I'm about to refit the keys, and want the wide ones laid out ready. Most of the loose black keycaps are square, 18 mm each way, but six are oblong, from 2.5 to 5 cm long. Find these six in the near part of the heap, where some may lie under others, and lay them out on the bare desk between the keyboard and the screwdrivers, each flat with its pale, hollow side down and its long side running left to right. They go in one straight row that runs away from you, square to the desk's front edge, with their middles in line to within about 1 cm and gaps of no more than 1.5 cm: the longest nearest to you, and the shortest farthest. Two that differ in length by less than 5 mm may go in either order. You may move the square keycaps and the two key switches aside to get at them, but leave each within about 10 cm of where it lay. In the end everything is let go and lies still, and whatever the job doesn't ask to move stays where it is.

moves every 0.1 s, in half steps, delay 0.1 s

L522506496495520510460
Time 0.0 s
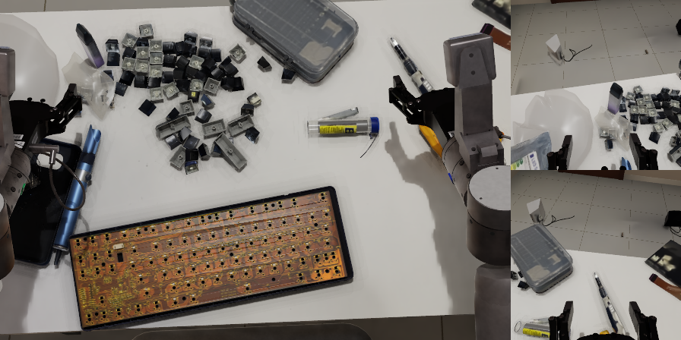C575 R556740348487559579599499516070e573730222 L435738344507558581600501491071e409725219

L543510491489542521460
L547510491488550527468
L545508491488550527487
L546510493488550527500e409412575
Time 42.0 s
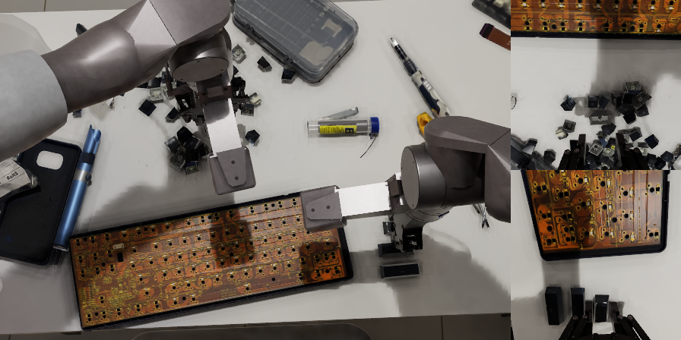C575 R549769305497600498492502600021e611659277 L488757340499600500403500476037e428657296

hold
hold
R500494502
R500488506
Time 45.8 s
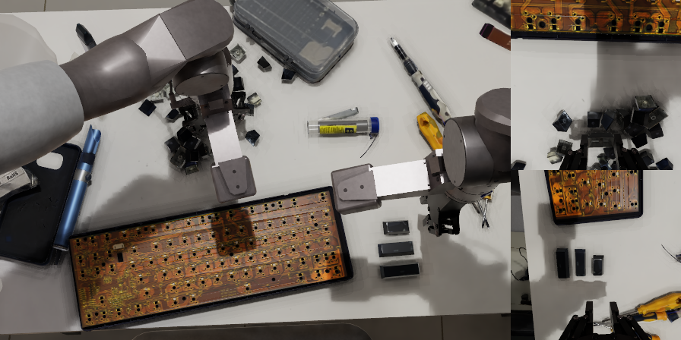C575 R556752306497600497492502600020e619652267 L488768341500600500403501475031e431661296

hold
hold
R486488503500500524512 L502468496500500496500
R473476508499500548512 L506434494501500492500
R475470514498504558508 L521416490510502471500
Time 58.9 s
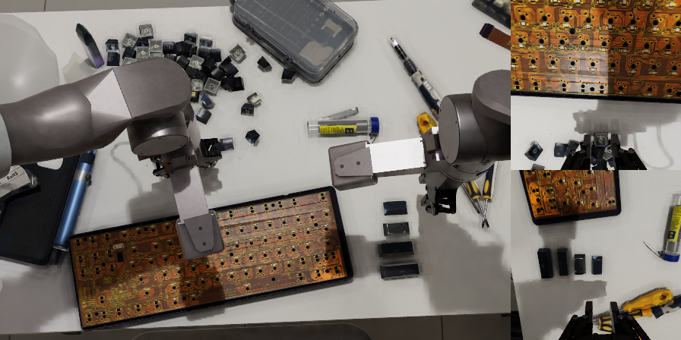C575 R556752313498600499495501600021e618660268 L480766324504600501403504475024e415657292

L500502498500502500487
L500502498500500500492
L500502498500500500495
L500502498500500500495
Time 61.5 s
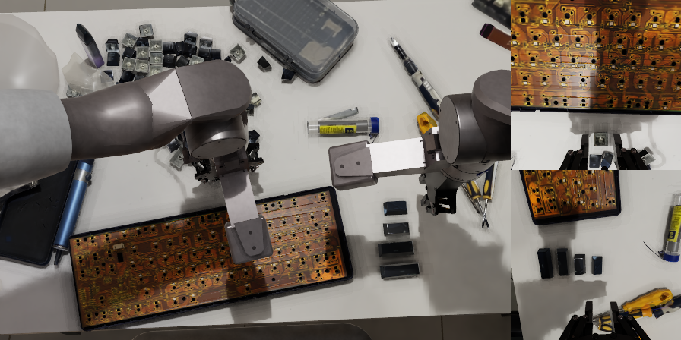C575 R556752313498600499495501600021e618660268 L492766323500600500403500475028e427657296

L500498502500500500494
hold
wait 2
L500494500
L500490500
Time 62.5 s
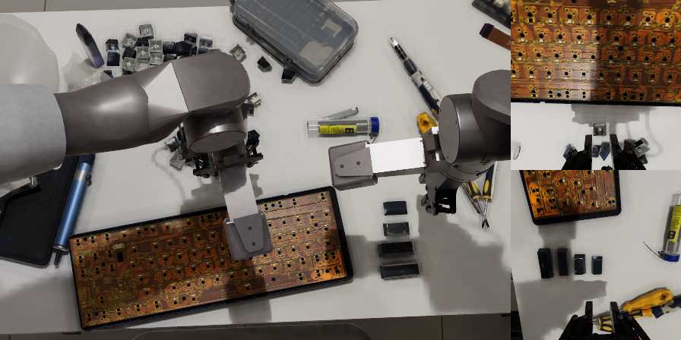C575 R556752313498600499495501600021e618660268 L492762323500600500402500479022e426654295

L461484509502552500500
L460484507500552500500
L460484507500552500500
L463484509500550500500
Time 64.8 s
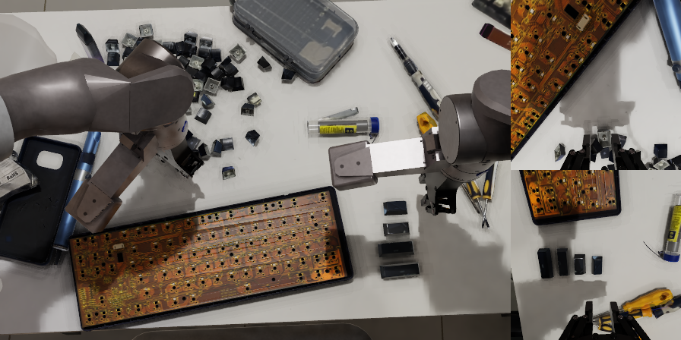C575 R556752313498600499495501600021e618660268 L475764326500600500422501562025e417653293

L496514504
L500512500
L500514500
L500516500
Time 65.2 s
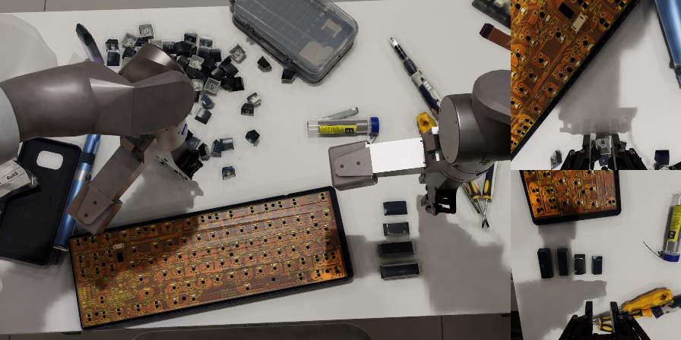C575 R556752313498600499495501600021e618660268 L474767326500600500422500562025e418654293

L500514500
L500508500
hold
L498502500500500500486
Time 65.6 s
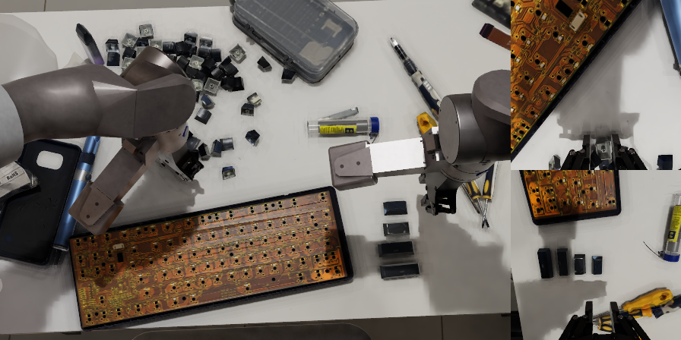C575 R556752313498600499495501600021e618660268 L474769326500600500422500562025e419655293

L500500500500500500486
L500500500500498500490
L500500500500498500494
L498500500500500500495
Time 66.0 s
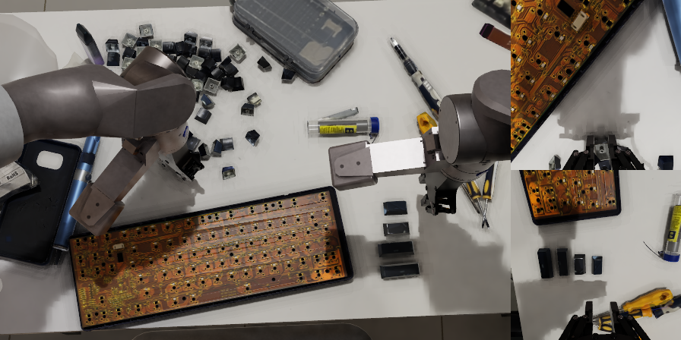C575 R556752313498600499495501600021e618660268 L474769326500600500421500562017e419655293

L498500500500500500494
L500500500500500500504
hold
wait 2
R492482499506492522511 L501500492
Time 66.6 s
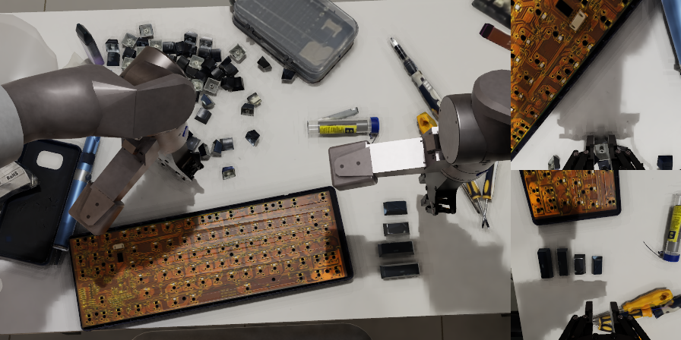C575 R556752313498600499495501600021e619660266 L474769326500600500422500562017e419655293

R484462499511484543511 L503498486
R488464499521484547507 L503498482
R488474499531486544500 L501498484
R487482493533486544500 L501498486
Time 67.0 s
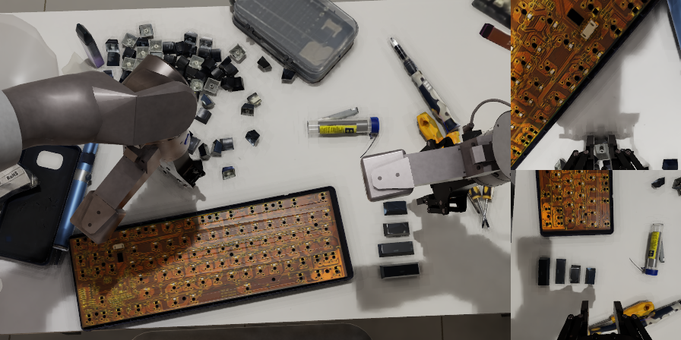C575 R552746313471595509484486598031e626661252 L475769323500600500421500562017e418655293

R489484493533486542500 L503498486
R489488491531486540500 L505464492498498496500
R489490491531486540500 L508432497496498494500
R491492493533488540500 L532424502488492479500
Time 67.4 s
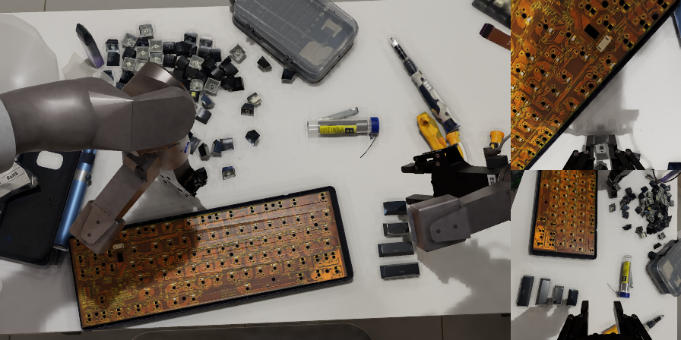C575 R548741313441576526482456588031e630662234 L476765320501600498421502561017e416653292

R493494492531488540500 L554434494477484464500
R491496491531486540500 L558448492471480458500
R491496493533486540500 L558458492471480458500
R487498491531484540500 L559464490469480458500e490520497
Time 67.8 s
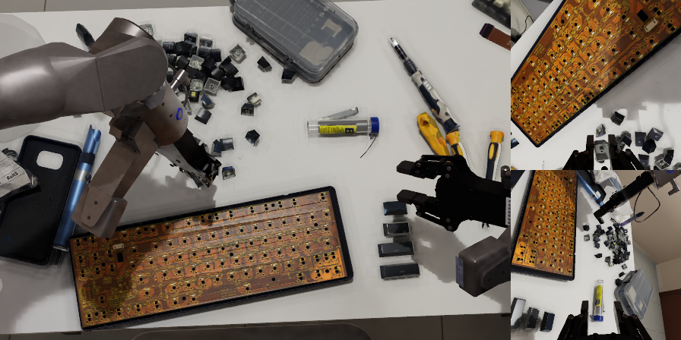C575 R545736313419546536491430570031e630663231 L486752318527595482420532550017e411652290

R487498491531484538500 L559466490469480458500e496520500
R483498491531484538500 L553470490471482462500
R477498492531484540500 L553472486469482462500
R470500494524484532500 L557470488469480458500
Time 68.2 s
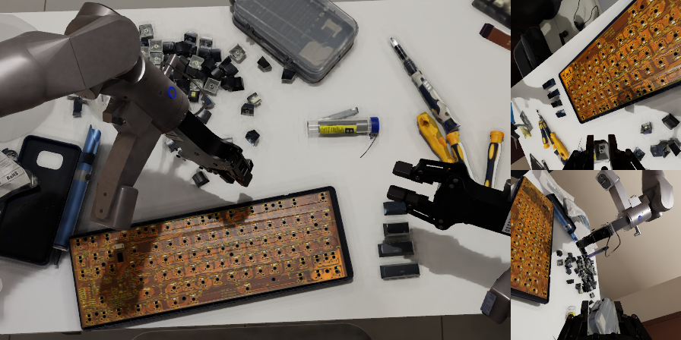C575 R541733312406510533508413549031e628667244 L499745315556577469429564529017e409658289

R462502499520486527500e472554558 L557470488469480458500
R464500505511494513500e482538531 L557470488467480458500e504546500
R468506506 L559470488467482458500e510546499
R482502503 L555476486469482462500
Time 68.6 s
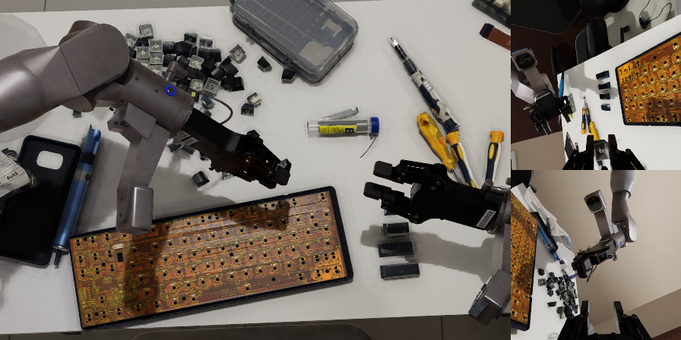C575 R535732312404493527518410539031e623674255 L511737312580547464450587503017e409668289

R492500499 L557474484469482460500
L553474486471484464500
L547478487476486468500
L535484491482490475500
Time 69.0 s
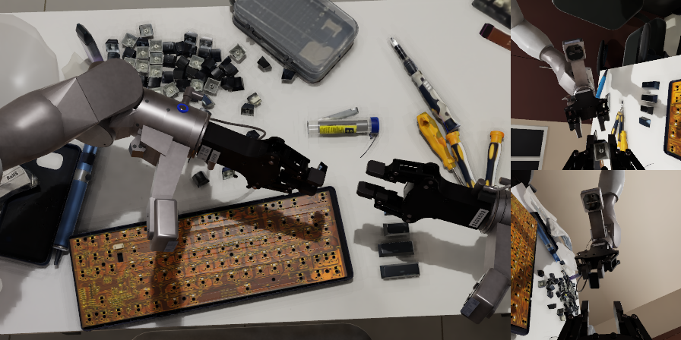C575 R533732313404493527518410540031e623675255 L522731310593516468476595479017e410678288

L526490492487492483500
L514494497493496490500e508506501
L506496498e506496506
hold
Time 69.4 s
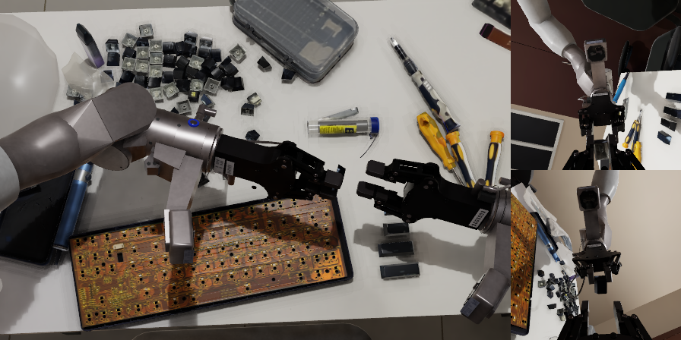C575 R533732312404493527518410540031e623675255 L526730309596504471487595470017e412684287

hold
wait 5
R486498505500500500496
R476496508
R478496506
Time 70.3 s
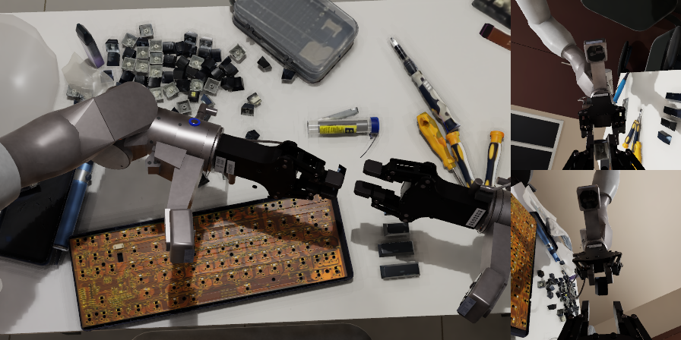C575 R532732313404493527518410540029e623675256 L526729309596504471487595471017e413683287

R482496507
R482498507
R482496505
R490496505
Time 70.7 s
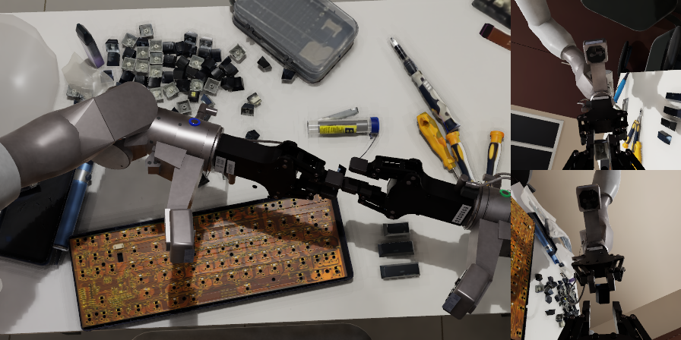C575 R528732314404493527518410540028e622676258 L526729309596504471487595471017e413683287

R490496505
R488498505
R486496505
R490496505
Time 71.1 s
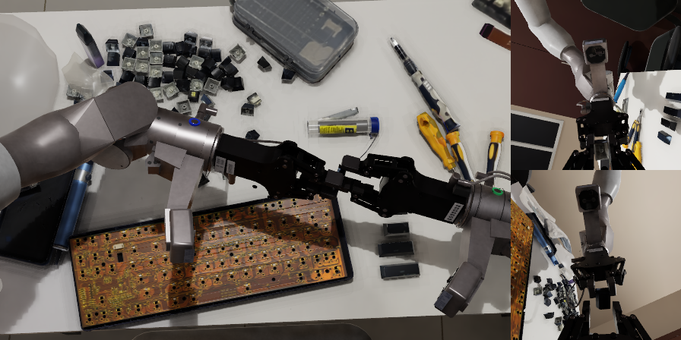C575 R526732314404493527518410540028e621676258 L526729309596504471487595471017e413683287

R496498504
hold
R500500502500500500482
R500500502500500500482
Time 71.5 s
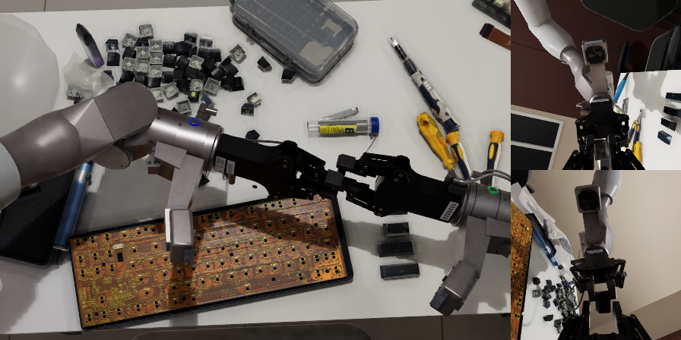C575 R525732314404493527518410540025e621676259 L526729309596504471487595471017e413683287

R502500504502500500488
R502500502500500500493
R502500502500500500493
R502500502500500500493
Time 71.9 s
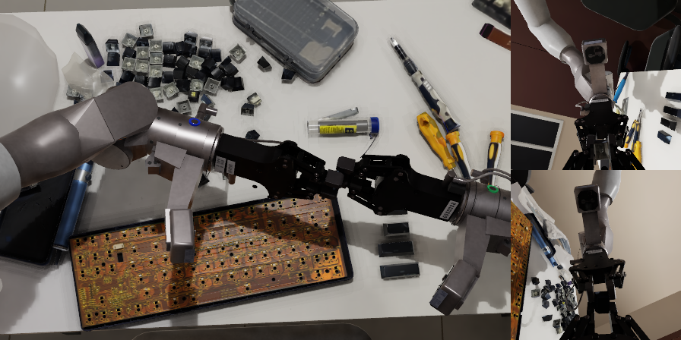C575 R525731315404492526518410540017e621676259 L526729309596504471487595471017e413683287

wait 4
L500500500500500500514
L500500500500500500509
L500500500500500500505
R498498498
